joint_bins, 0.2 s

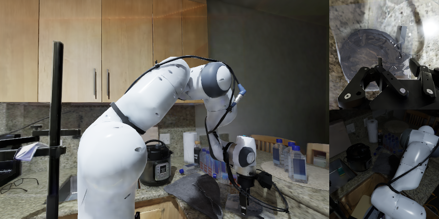R joints -7 44 5 -106 -2 148 -103, 623 -25 21, -1 0 -100, -98 -22 1, 60. Camera -81 -309 480, 61 79 4, 79 -61 -2

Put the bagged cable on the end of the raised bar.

128 128 128 128 128 128 128 184
